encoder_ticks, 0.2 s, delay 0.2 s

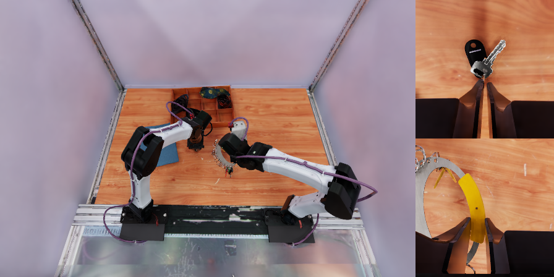R joints 56 79 58 -37 34 35, 237 -86 142, 70 6 -71, 16 -98 7, 18. L joints -35 111 73 -37 -11 -31, 318 96 23, 31 0 -95, -5 -100 -2, 6. Camera -167 19 944, 51 2 -86, 1 -100 -1
2688,2942,2708,1624,2431,2446,18,1648,3309,2884,1627,1926,1700,6

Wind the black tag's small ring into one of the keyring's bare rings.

2688,2942,2708,1624,2431,2446,0,1671,3367,2983,1524,1972,1714,7
